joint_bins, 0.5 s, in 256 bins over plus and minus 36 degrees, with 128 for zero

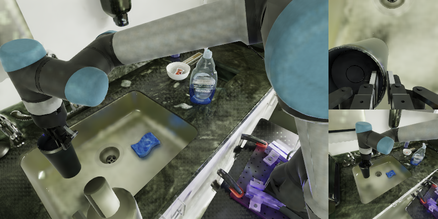R joints -154 -60 80 -116 -89 97, 571 434 111, 9 6 -99, -94 -33 -10, 11. Camera 116 489 576, 49 -53 -69, -74 -67 -1

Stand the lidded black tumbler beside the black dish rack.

145 129 92 164 128 115 0
